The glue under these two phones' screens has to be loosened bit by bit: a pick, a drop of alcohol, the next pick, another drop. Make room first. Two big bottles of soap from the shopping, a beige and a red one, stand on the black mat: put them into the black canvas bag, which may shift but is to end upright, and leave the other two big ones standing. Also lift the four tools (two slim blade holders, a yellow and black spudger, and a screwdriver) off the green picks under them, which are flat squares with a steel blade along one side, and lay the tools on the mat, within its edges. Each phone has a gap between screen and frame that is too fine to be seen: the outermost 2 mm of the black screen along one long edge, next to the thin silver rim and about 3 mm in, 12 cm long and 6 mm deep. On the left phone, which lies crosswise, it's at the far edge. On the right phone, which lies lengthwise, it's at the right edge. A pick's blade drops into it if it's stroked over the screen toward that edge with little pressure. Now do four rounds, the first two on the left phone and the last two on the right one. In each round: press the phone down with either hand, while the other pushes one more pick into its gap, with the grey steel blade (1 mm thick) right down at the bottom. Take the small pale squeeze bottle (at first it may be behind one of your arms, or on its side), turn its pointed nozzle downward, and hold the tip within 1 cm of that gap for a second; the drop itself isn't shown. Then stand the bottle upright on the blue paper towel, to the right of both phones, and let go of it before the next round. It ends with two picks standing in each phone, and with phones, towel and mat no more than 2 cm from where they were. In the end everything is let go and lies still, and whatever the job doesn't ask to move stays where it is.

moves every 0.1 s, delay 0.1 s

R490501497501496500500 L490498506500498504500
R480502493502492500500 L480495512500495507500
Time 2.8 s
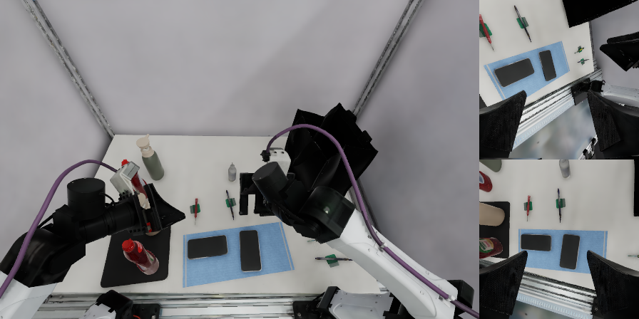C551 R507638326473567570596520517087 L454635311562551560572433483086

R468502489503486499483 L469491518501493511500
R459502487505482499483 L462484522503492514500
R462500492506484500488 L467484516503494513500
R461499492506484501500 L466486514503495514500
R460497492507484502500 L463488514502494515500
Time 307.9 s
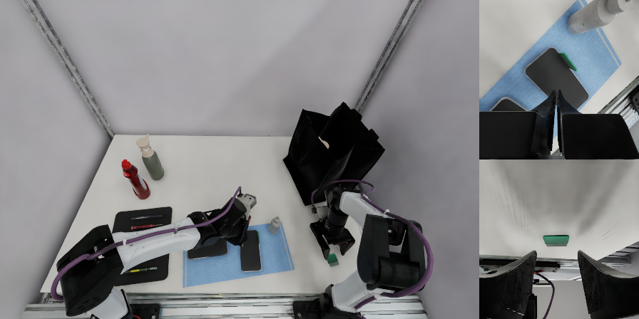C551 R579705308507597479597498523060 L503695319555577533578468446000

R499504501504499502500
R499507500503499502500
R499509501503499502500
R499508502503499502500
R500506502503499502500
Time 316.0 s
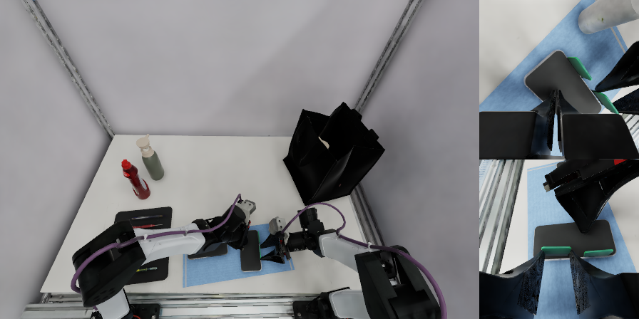C551 R514699307405530494498514599037 L504706320557575534577467446000

R495496495499497504490 L495506497
R495496495499497504490 L495506497
R496497495499497504490 L495506497
R498498496499498503490 L496506497
R499499498 L496506497
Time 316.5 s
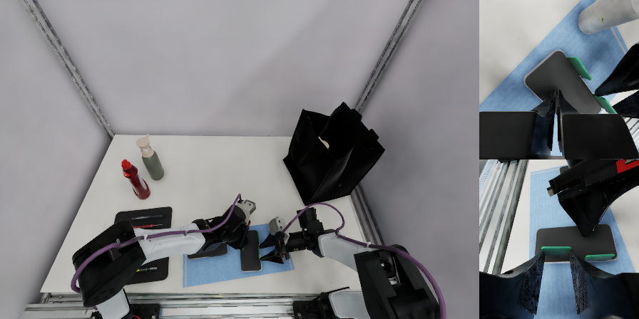C551 R513698307404528491495514599037 L504706320557575534577467446000

L496506497
L495506497
L496506497
L496506497
R501507500 L491512494498500505500
R501513500 L486518492496500507500
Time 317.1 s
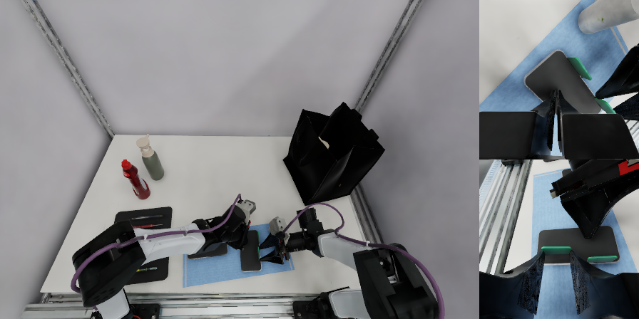C551 R513697306404526490494515599037 L504706320557575534577467446000

R503517499499501497490 L486518492496500507500
R503515500499502496490 L486517491496500507500
R504512502500503495490 L486517490496500508500
R506515502499504492490 L486517491496500508500
R508515502499504492490 L485517492496500508500
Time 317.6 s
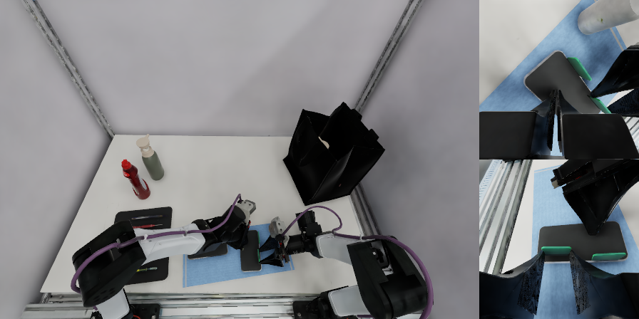C551 R513701305404525490493516599037 L505706320557575535577467446000

R509515502498504491490 L485517492496500508500
R512516502498504491490 L485517491496500508500
R514517502498504491490 L485517491496500508500
R515517502497504490490 L485517491496500508500
R516517503496504489490 L485517492496500508500
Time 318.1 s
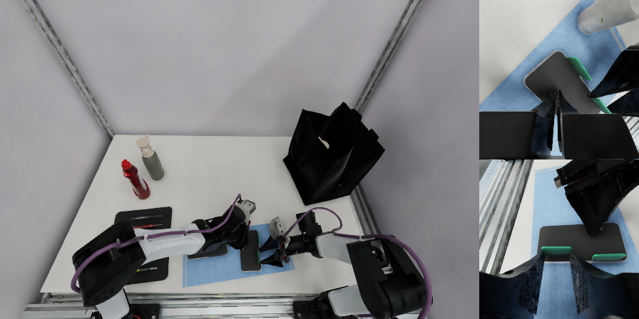C551 R513701305404524489492513599037 L505706320557575535577467446000

R516517503495504488490 L485517492496500508500
R517517502496504488490 L485517492496500508500
R517518502496504488490 L485517491496500508500
R517518502496504487490 L485517491495500508500
R516519501496503487490 L485517491496500508500
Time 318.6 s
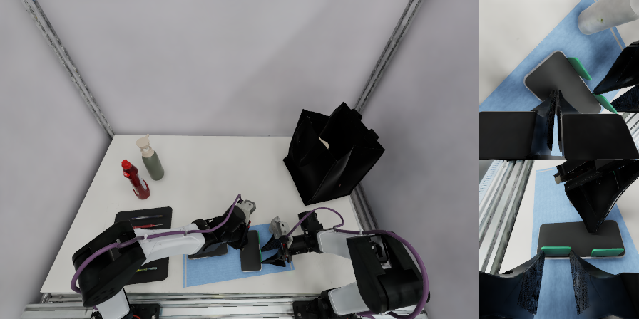C551 R515701305403523489492513599037 L505706320557575535577467446000

R516519501496503487490 L485517492496500508500
R514517503497503488490 L485517491496500508500
R513513506498503489490 L485517492496500508500
R510511509500503491490 L485517492496500508500
R507508512502503493490 L485517492496500508500
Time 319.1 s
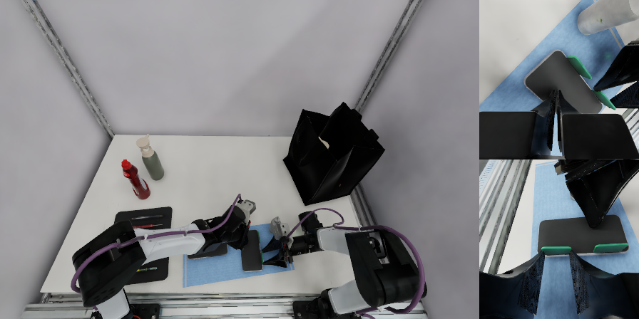C551 R516702305404525489492514599037 L505706320557574535577466446000

R505508512503503493490 L485517491495500508500
R504509511504503493490 L485518491495500508500
R504510508505503493490 L485517491496500508500
R504512504504503493490 L485517491496500508500
R505513500502503493490 L485518491495500508500
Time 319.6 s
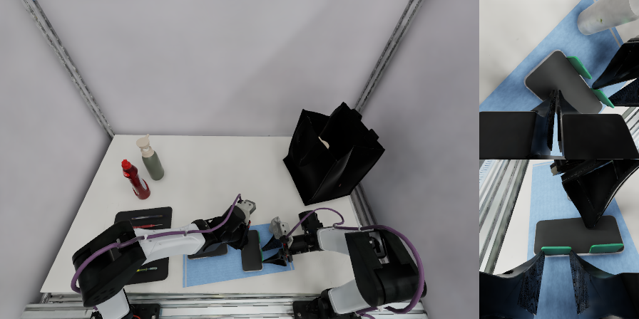C551 R516703306404525490493511599037 L505706320557574535577466446000

R505514498501503493490 L485517491495500508500
R505514495500503492490 L485517491495500508500
R506515493502503492490 L485517490495500508500
R506516491504503491490 L485517491495500508500
R506516492501503491490 L486517491496500508500
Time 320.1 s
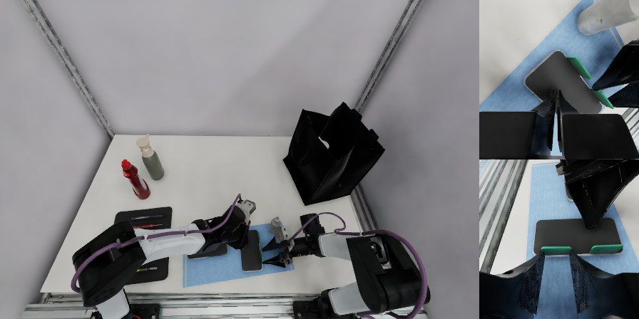C551 R516703305403524492493504600037 L505706320557574535577466446000

R506515495499503491490 L486517491496500508500
R506515497496504491490 L486517491496500508500
R506515496494504491490 L485517491495500508500
R506515496494504491490 L485517491495500508500
R506515496494503491490 L485517491495500508500
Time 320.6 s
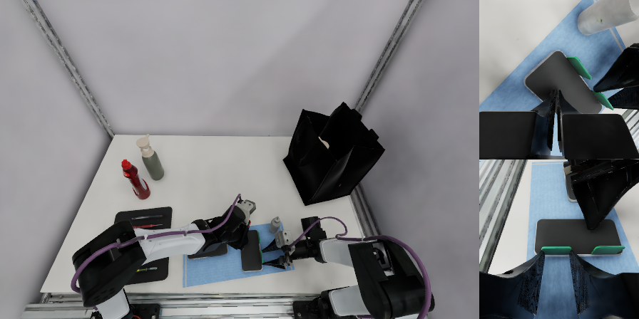C551 R516703304403524494493499600037 L505706320557574535577466446000

R506515496494503491490 L485517491495500508500
R506515496494503491490 L485517491496500508500
R502508498497502495515 L485517491496500508500
R498500501500500499515 L486517491495500508500
R499501500500500499514 L485517491495500508500
R499499504 L485517491495500508500
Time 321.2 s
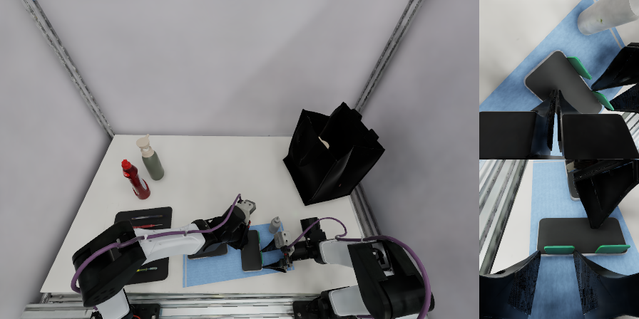C551 R516704303403525493493501600049 L505706320557574535577466446000

R500494506 L491503494497500505500
R500489506 L496489497499500502500
R500485506 L500477500500500500500
R501475506 L496461501501500500500
R501467506 L492445502503501501500
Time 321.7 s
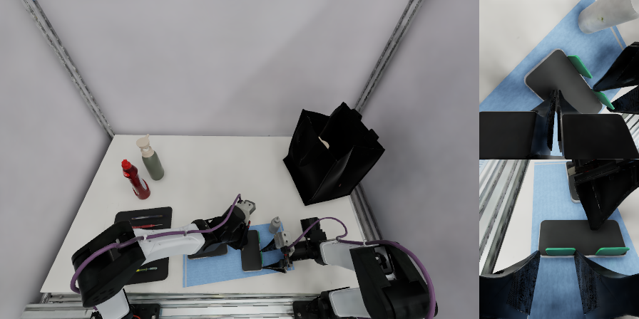C551 R516702303403525493493500600050 L504706319556576534577467446000

R504457503501503501500 L480433507508503501500
R508453498501505502500 L472422513515505500500
R513455496500509503500 L464428516518506501500
R517457498498512505500 L460440517518506503500
R517461499497512506500 L462456513516506504500
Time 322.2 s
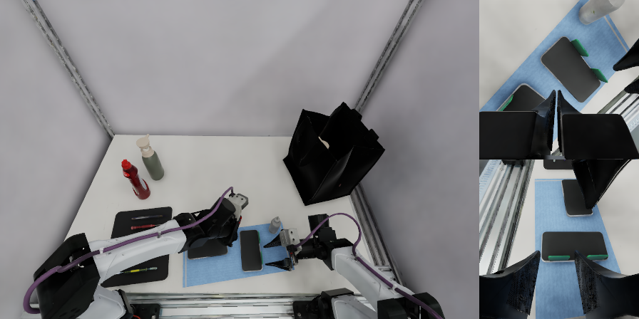C551 R518689303403524499497494600050 L494690319553576537577475441000

R519460507497514507500 L462468509514506506500
R521458514498515507500 L461472507514506506500
R522458519500515507500 L464473506514505505500
R524460523501516507514 L468472507513505503500
R526464524501516507514 L472473507513504503500
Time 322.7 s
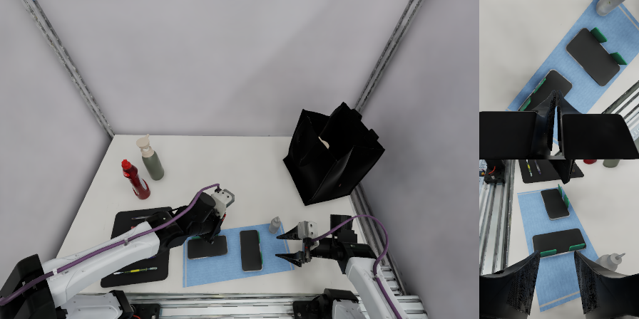C551 R526677307403518519518494598052 L480682321550575544574490434000

R527467525502516507511 L475475507512504502500
R530474529503515506500 L483480505509503501500
R532481532505514506500 L490483504507502500500
R524484526506510504500 L497485504505501499500
R520491525506507503500 L499486504504501498500
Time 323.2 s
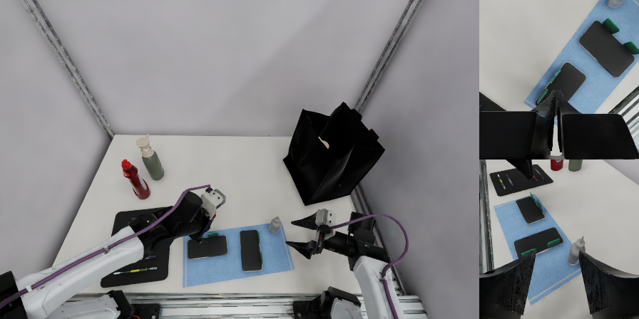C551 R536671317409512539539497592064 L472679322548574548572498431000

R517499521506505502500 L499485504504500497500
R517508519505504502500 L500485504504500497500
R517512519505504502500 L500485504504500497500
R515514517505503502500 L501487503503500497500
R512513516506502501500 L501491503
